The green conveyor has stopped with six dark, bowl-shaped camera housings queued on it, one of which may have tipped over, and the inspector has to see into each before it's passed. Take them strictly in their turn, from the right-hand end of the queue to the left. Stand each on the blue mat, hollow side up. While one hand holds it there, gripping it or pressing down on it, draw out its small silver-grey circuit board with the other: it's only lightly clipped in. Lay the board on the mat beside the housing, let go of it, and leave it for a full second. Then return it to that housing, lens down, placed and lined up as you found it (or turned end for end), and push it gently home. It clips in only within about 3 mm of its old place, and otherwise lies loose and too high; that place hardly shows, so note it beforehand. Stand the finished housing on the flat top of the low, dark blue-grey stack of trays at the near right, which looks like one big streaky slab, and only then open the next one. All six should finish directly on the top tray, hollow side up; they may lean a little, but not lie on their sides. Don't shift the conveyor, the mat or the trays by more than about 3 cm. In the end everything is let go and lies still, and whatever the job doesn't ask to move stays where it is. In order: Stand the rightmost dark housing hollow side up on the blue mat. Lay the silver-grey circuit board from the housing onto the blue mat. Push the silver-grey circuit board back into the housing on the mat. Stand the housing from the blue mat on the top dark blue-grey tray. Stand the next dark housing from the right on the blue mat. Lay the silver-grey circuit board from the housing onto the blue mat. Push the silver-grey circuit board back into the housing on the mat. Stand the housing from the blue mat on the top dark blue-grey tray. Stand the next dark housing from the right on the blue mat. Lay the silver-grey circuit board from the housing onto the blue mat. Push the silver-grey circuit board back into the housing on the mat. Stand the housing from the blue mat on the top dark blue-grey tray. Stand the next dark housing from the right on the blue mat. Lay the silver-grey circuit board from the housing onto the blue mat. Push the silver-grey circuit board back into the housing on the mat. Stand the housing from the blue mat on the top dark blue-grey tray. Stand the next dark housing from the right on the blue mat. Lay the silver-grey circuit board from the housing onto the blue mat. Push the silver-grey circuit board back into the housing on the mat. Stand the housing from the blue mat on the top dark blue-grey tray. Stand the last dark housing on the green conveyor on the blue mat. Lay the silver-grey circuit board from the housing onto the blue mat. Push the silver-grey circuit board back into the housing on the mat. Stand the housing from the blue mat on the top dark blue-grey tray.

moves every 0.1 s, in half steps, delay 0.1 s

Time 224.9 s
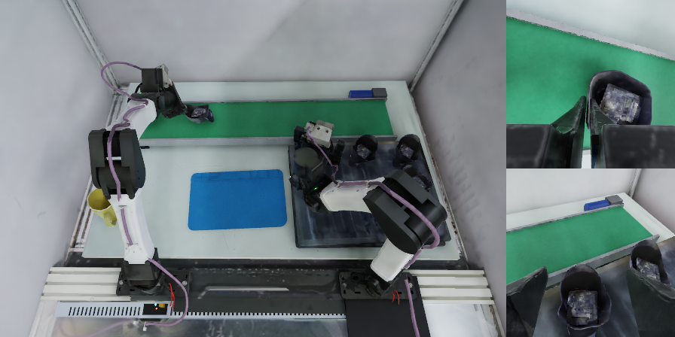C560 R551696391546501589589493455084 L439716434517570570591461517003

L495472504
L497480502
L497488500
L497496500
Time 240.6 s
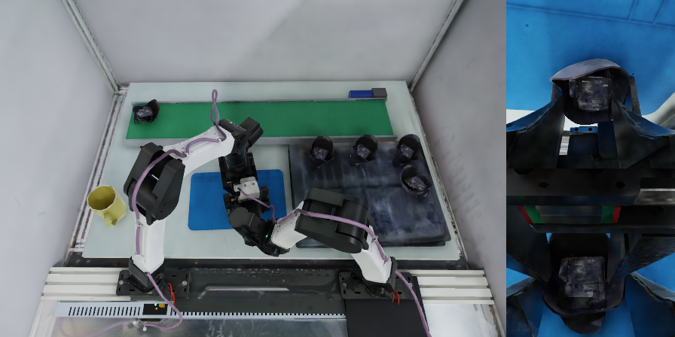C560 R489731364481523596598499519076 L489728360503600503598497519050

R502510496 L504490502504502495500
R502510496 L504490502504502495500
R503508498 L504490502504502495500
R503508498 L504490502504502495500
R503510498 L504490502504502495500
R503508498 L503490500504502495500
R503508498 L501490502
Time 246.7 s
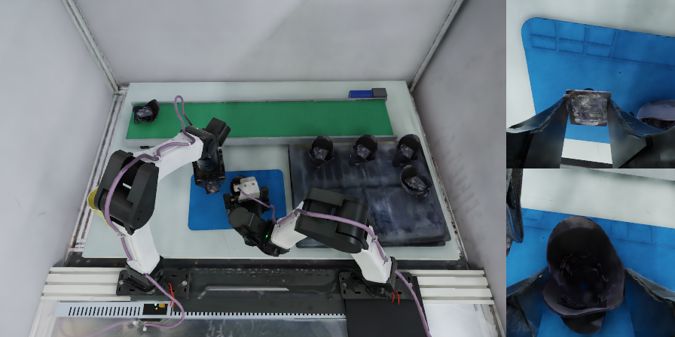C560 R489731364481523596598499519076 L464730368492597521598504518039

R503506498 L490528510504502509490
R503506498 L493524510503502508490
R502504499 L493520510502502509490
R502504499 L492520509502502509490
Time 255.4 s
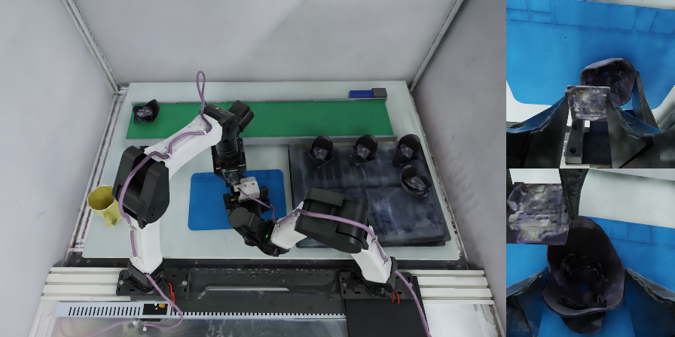C560 R489731364481523596598499519076 L482716367499599512599499514039

R503504498 L541540474483496490490
R502504499 L534534479487498492490
R503504498 L526536481490498493490
R503504498 L520536483491498494490
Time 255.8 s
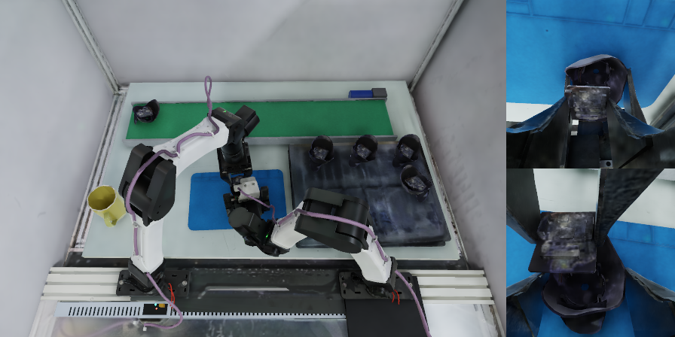C560 R489731364481523596598499519076 L486719365502600507599497516039

R503504498 L515536484492498496490
R503504498 L516534485492500496490
R503504498 L516534485492500496490
R503504498 L515536484492500496490
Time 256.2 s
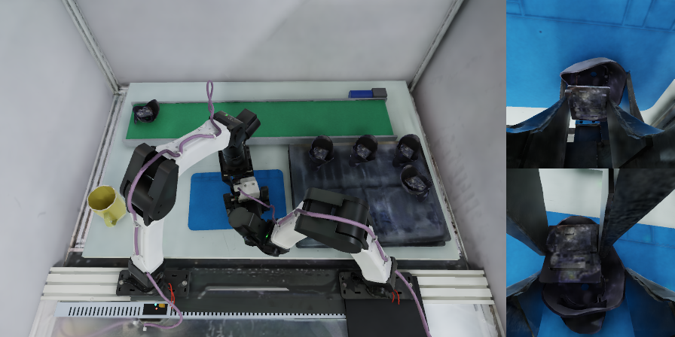C560 R489731364481523596598499519076 L487722364503600507599496516039

R503506498 L514534482492500496490
R502504499 L514526485493500498490
R502504499 L512520486493500498490
R503504498 L512518486493500498490
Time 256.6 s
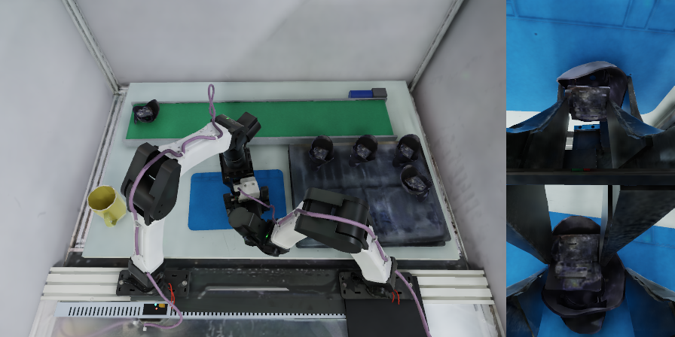C560 R489731364481523596598499519076 L488725363503600506599496516039

R503504498 L510516487493500498490
R503506498 L509516486492500499490
R503504498 L508514487492500499490
R502504499 L504510489494500499490
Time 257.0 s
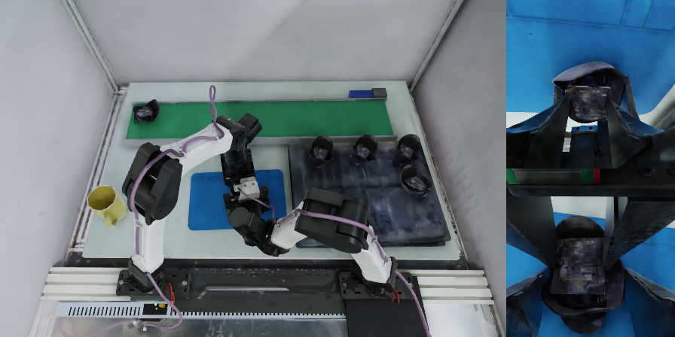C560 R489731364481523596598499519076 L489726363504600505599495516039

R502504499 L502504493
R503504498
R502504499
R502504499
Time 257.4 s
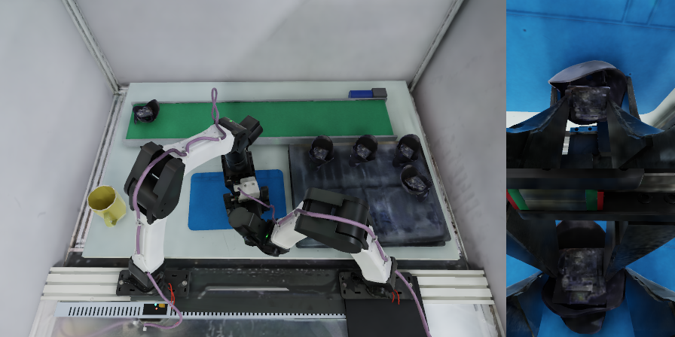C560 R489731364481523596598499519076 L489727361504600503599496517039

R503504498
R503504498
R502504499
R502504499
R502504499
R503504498
R502504499
R502504499 L498502501
R503504498 L497504500498500501490
R502504499 L497506500
R503504498 L496508498
R503504498 L498508497
R502504499 L498510497
R502504499 L498512497497500502490
R502504499 L498514497
R502504499 L499518496494500502490
R503504498 L499520496492500503490
R503504498 L500524493492500503490
R503504498 L501524494491500502490
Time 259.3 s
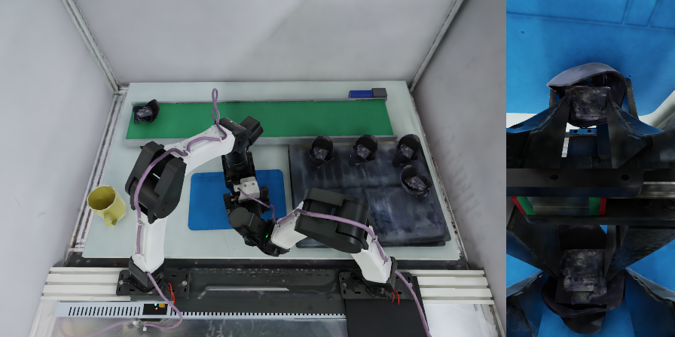C560 R489732364481523596598499519076 L489728361504600502599496517039

R502504499 L502518496493500500490
R502504499 L500514497
R503504498 L502512499
R502504499 L500508500
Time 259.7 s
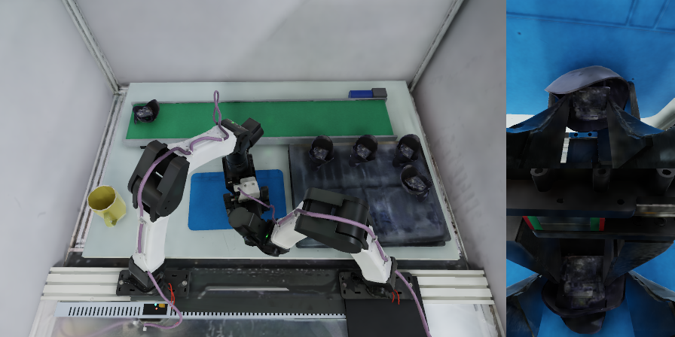C560 R489732364481523596598499519076 L489730361503600500599497517039

R502504499 L500506500
R502504499 L500506500
R502504499 L500506500
R502504499 L500504500
R502504499 L501504502
R502504499 L500504500
R502504499 L500504500
R502504499
R502504499
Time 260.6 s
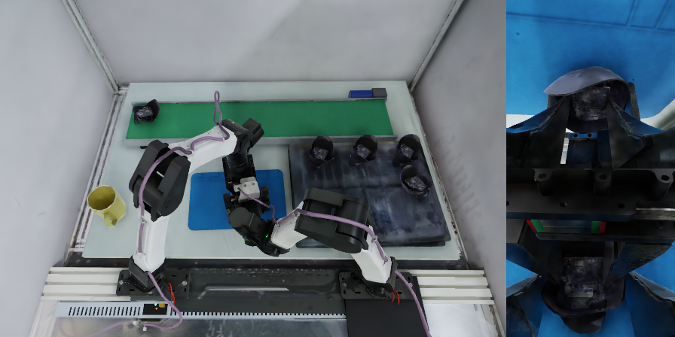C560 R489732364481523596598499519076 L489730361503600499599497517039

R502504499
R502504499
R502504499
R502504499
R502504499 L501502502500500500519
R502504499 L500502500500500500519
R502504499 L500502500501500502516
R502504499 L493496498
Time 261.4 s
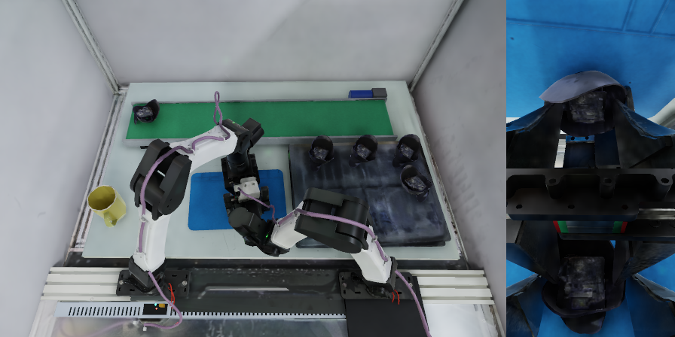C560 R489732364481523596598499519076 L490731361505600498598496517052

R502504499 L494496495
R502504499 L494496495
R502504499 L494496495
R502504499 L493478500
R502504499 L492458503
R502504499 L486434508502506503500
R502504499 L481416512502510503500
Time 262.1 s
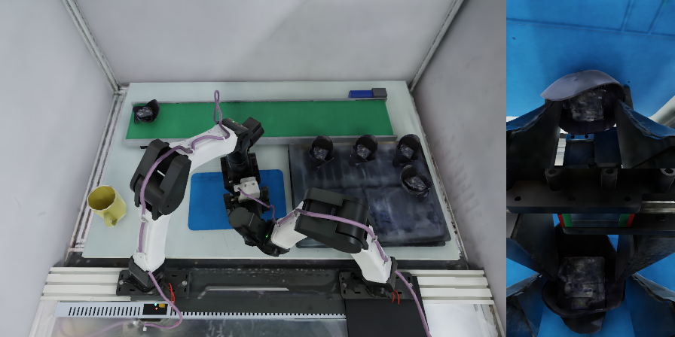C560 R489732364481523596598499519076 L490730362504600498598496517056

R502478499 L460420530509522506500
R502452499 L437428543512532509500
R502442499 L431444542513532510500
R502444499 L419452552514536512464
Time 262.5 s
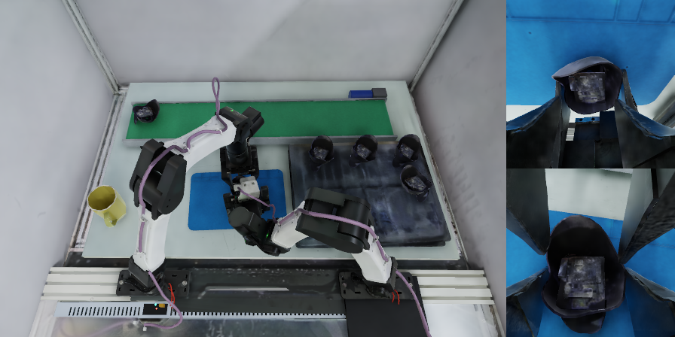C560 R489732363480525595598497521076 L488722365503600499600498508056

R500448503505502506490 L415458557517540512464
R495446506508504511490 L427462553516538511473
R494446509510506513490 L422464559518540511500
R494446509510506513490 L420464563518542511500
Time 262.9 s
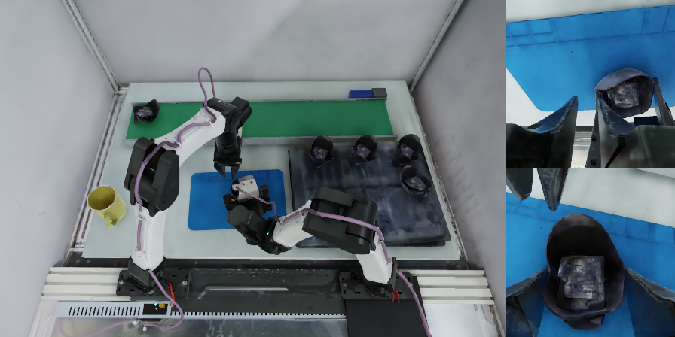C560 R490732362480529593597493523076 L478719371498600503600502492021

R494446509510506513490 L429466559517538510500
R492446509510506513490 L424464565520540510500
R490448510509506516490 L422466569520542510500
R488450511510506517490 L430468563520538510500
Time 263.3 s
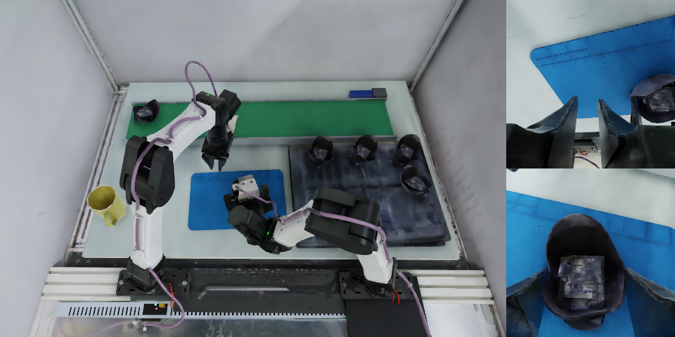C560 R491730362480530593597492523076 L466718378494600507596507473020

R490460510509506516490 L427464573522540509500
R489470508507504512490 L426462578524542509500
R490480507506502511490 L435462574525540506500
R490486507503502508490 L428464577526540508500
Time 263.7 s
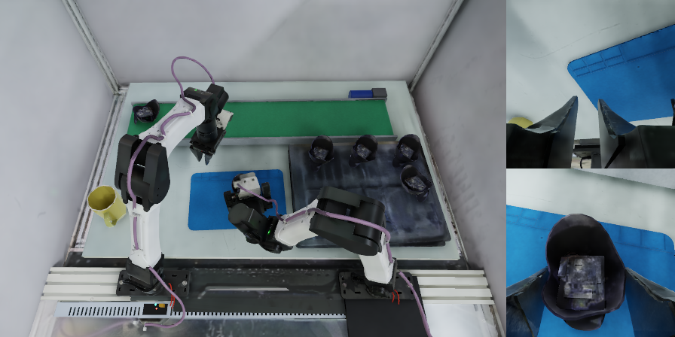C560 R491727363481526595598495521076 L457717385493599512589512457020

R491488504502500506490 L425462579527542509500
R491492502 L431462572524538509500
R493464500501502502490 L428460574524540509500
R494436502501506502490 L428458574526540511500
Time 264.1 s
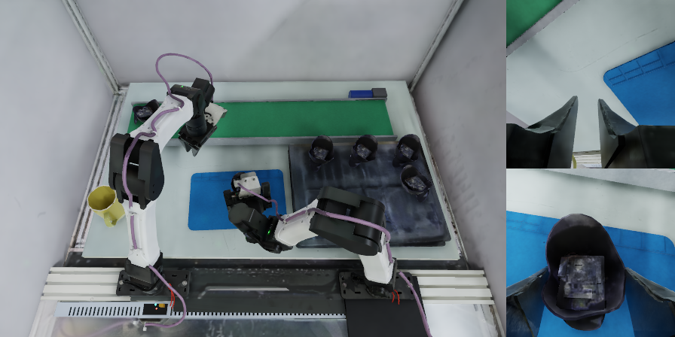C560 R490726363481525595598497520076 L448717391493598518582516444020

R496422501501510502490 L433456573526538508500
R510418500499516498490 L434454575527538509500
R524430495497520492490 L434454575527538509500
R534440492493522488490 L434452578529540508500
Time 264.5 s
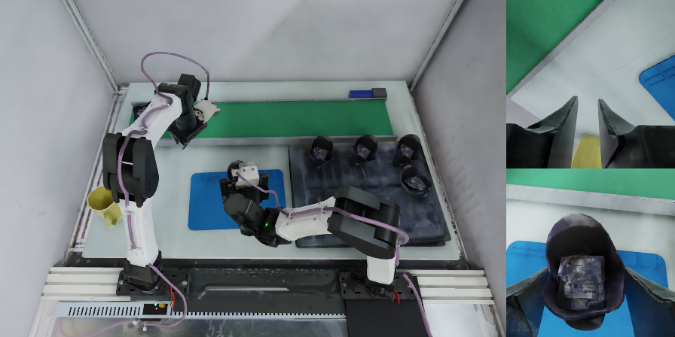C560 R489709365486520597599503514076 L438716399493597524569522431020

R530468490492516486490 L450454563525530506500
R553484490492518486490 L448454564525530506500
R577498489492518486490 L449454566524532505500
R597498489492522486490 L443452573526536505500
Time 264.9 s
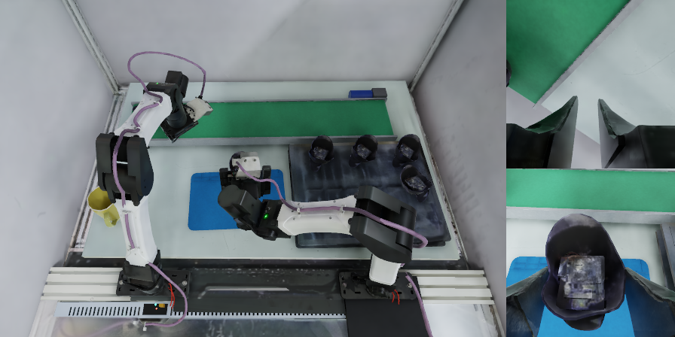C560 R492700365493521598600502506076 L431716404493596528559527424020

R581502491494518489490 L453456563524528502500
R591520491493520488490 L453464563522528503500
R602542496492522483490 L454468565521532504500
R619554495490524480490 L447468573524536505500
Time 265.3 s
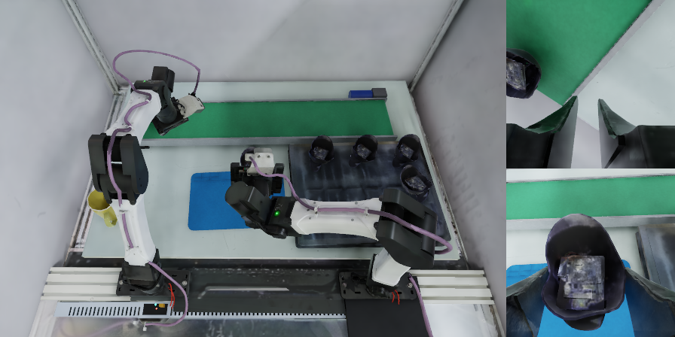C560 R500694364500520598600505499076 L424713410495594534548532419020

R599544495492520483490 L453472563521528504500
R598534494493520488490 L456482558520526503500
R600534492493522488490 L465490559520526503500
R615538493492526486490 L464498562520528503500
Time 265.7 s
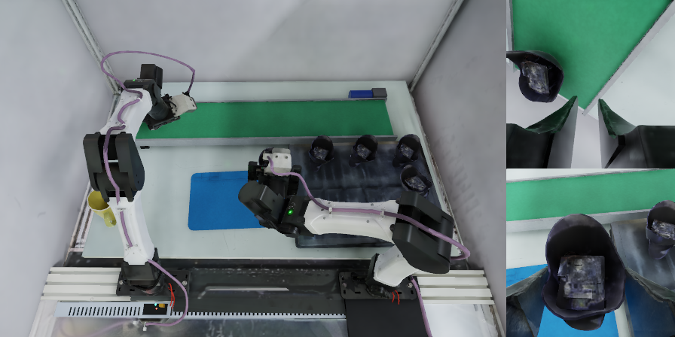C560 R514695364509521597599504489076 L417714416498592538536536414020

R598538494494522485490 L467494555520520503500
R600538492494522485490 L475486544518514501500
R603540490492522483490 L487476535517508500500
R617540489491524484490 L495474529514506499500
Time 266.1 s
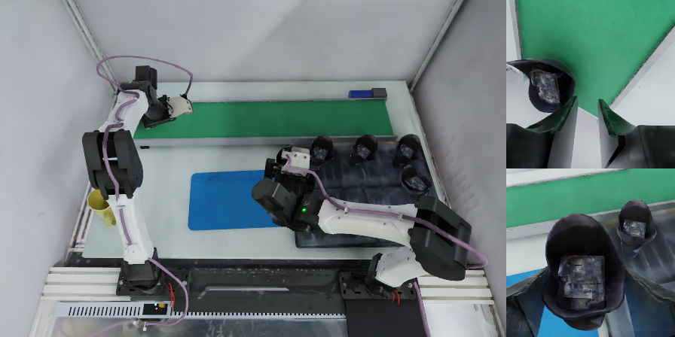C560 R526695365519522596598504480076 L413716420499591541529539413020

R596534490491520484490 L495476524513504498500
R597534489492520486490 L494476522513504498500
R599536488492520483490 L494476522513504498500
R616542488491524482490 L492478519510502497500
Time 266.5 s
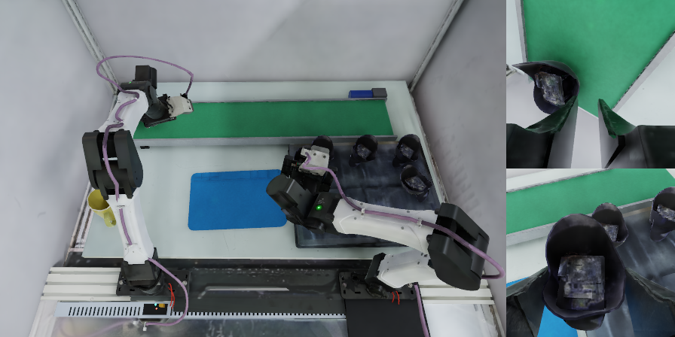C560 R536695365526522594596505472076 L414716421500591542528540413020

R594536489490520483490 L492480513509500498500
R592534488491520484490 L494482509507500500500
R595536486490520483490 L499486506
R612540486490522483490 L501488502
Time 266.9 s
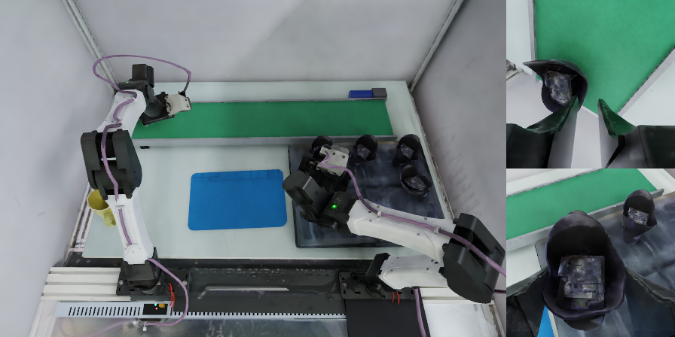C560 R549695365535521591593506463076 L413715422501589545528543414020

R590536487488518484490 L500490500
R586534488488516484490 L502490499
R582536488485516484490 L500490497
R599542488485518484490 L500490497
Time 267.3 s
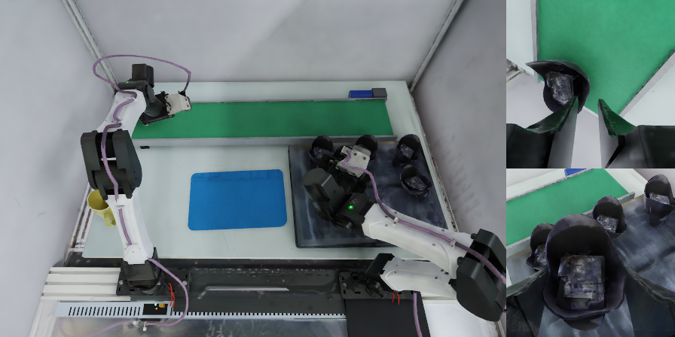C560 R564695364547520586587505451076 L413715423501589545528543414020

R574538489485512486490 L502490499
R568548491484510489490 L502492499
R565558493483508490490 L500494497
R580574492483512490490
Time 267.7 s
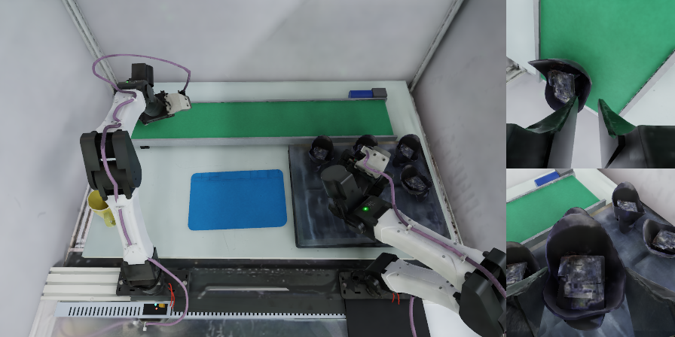C560 R575695364556519581582505443076 L413714423501589546528544414020

R558562494484508492490
R526570498485504494490
R506576501486502495490 L500506497
R506592498486504495490 L500506497
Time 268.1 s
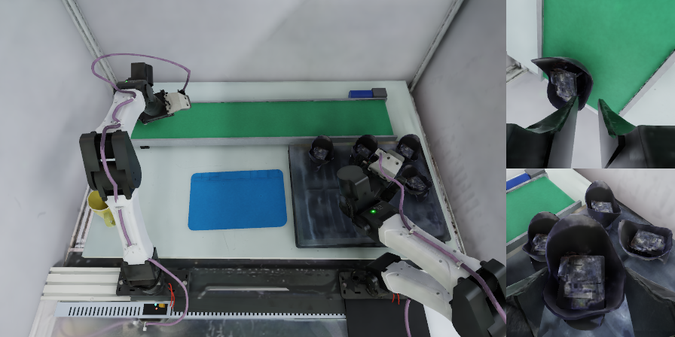C560 R585699363563519575576504435076 L413713423501589546528544415020

R508592494486506495490 L500506497
R508574491490508497490 L500504497
R508556491496506501490 L499504498
R510550490497506500490 L499504498
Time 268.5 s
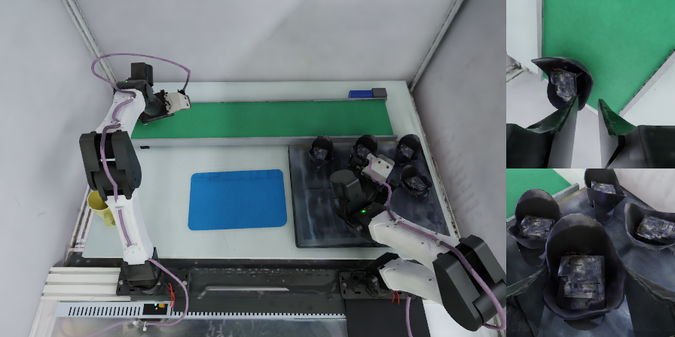C560 R585709364564521574576498435076 L413713423501589546528544415020

R510552487494504499490 L499504498
R512552486493504498490 L500504497
R512550486493504498490 L499504498
R512550486492504496490 L499504498
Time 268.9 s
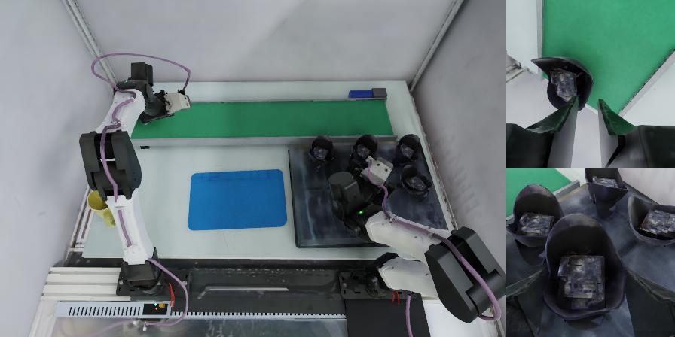C560 R585712364564521574575500434076 L413713423501589546528544415020

R514548485492504496490 L500504497
R514542485492504496490 L502504499
R514536482492504496490 L502504499
R514532482489504496490 L499504498
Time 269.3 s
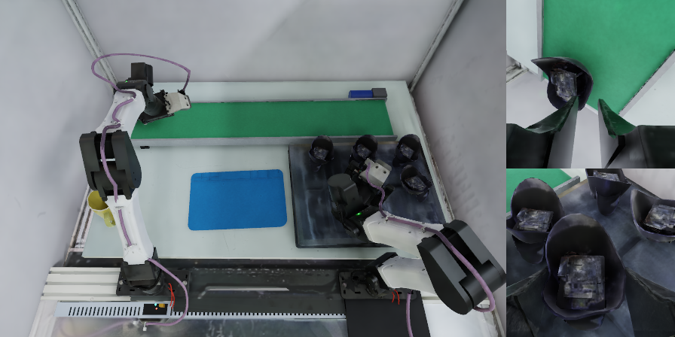C560 R584714365564520574575501434076 L413713423501589546528544415020

R514532482489504496490 L499504498
R514534482488504494490 L499504498
R516534481488504494490 L500504500
R514532482488504494490
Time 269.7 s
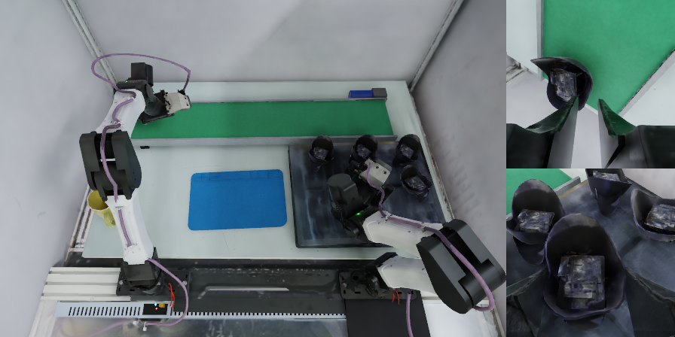C560 R585715364565521573575501433076 L413713423501589546528544415020

R511524484491502494490
R507512492495502496490
R504506495
R504506495
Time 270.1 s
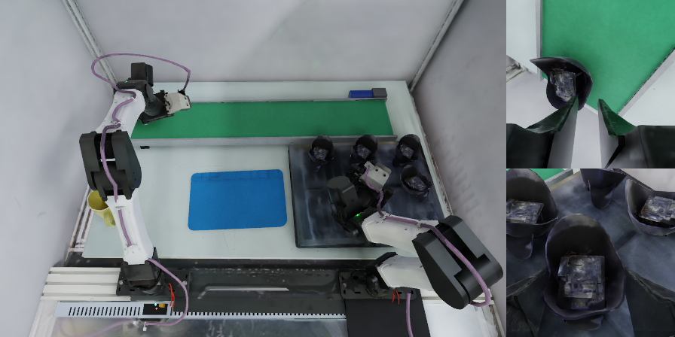C560 R586718363566522572574499433076 L413713423501589546528544415020

R502506496
R502506496
R502506496
R502506496
R500504497
hold
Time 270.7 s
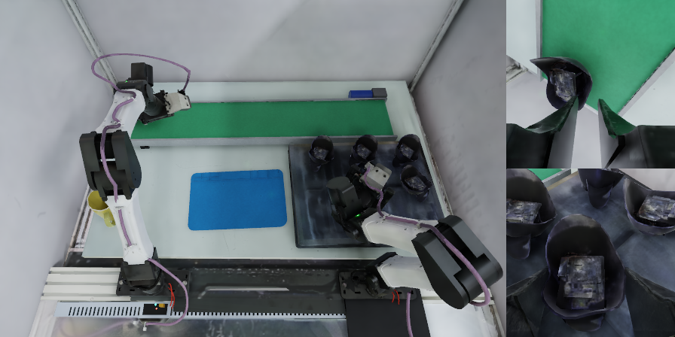C560 R586718362567521571573498432076 L413713423501589546528544415020

hold
hold
R498502501497498500514
R498502501497498500509
R498500501498498501508
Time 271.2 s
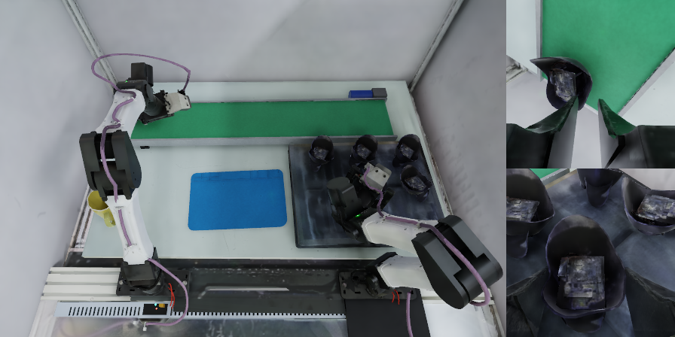C560 R587719362567522571573496432080 L413713423501589546528544415020

R496496505
R495494506505498504500
R493492508505498504500
R486470498505498504500
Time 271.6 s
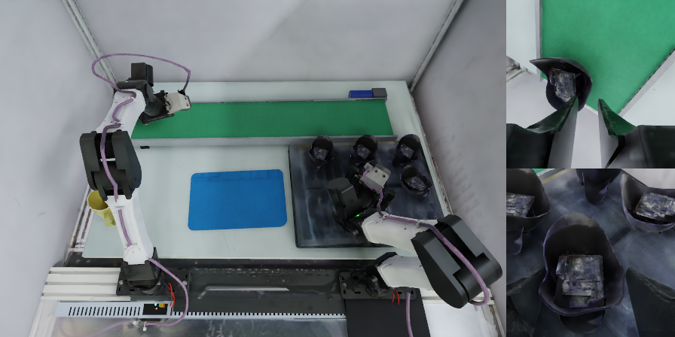C560 R587719361567523571573494432084 L413714423501589546528544415020

R478446491505498504500
R468412477505500504500
R458386471505502504500
R477384447502506499500
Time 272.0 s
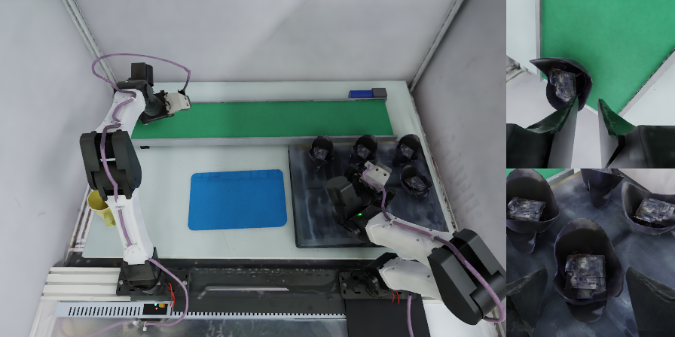C560 R583712361564524573576498435084 L413713423501589546528544415020

R504396419497510492500
R532432416495510486500
R542448426498510487500
R542458443503508488500
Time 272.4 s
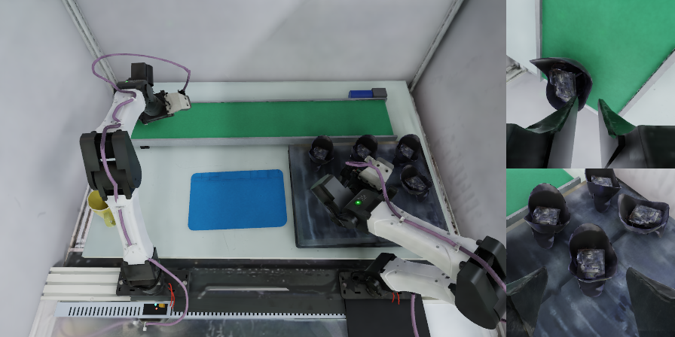C560 R579700352563527572576498435084 L413713423501589546528544415020

R538466461507508490500
R526466475510504493500
R520466483511502494500
R515466486511500494500
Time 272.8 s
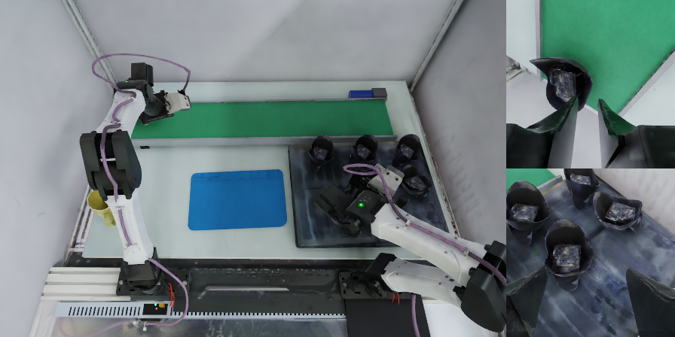C560 R583699347566527570574496432084 L413713423501589546528544415020

R513468488511500494500
R510470493510500493500
R506472498510500493500
R504472502511500494500
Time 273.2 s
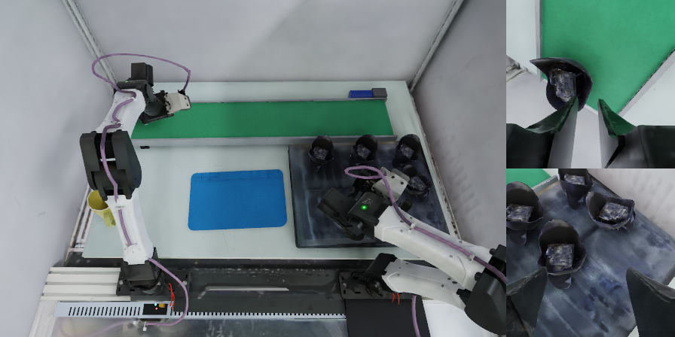C560 R585699345566527570573497432084 L413713423501589546528544415020

R502472506511500494500
R500472507511498494500
R500472507510498493500
R500474507511498494500
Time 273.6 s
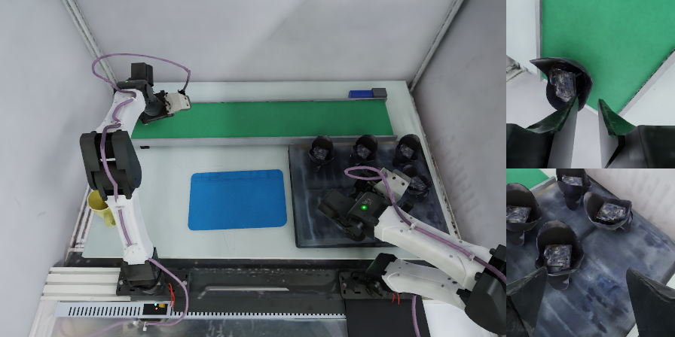C560 R585698344567526570573497432084 L413713423501589546528544415020

R499478506508500497500
R498486504
R498494501
hold
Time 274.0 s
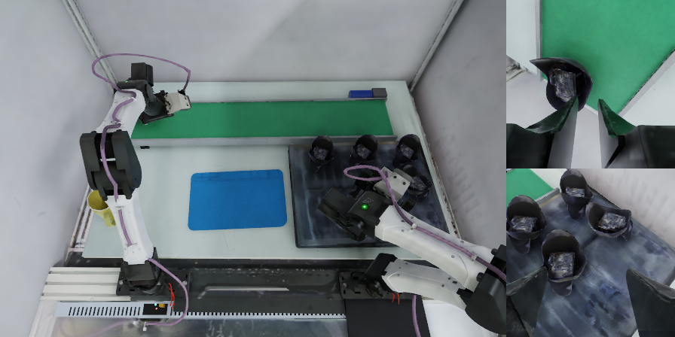C560 R585695345567522571573499432084 L413713423501589546528544415020

hold
hold
hold
hold
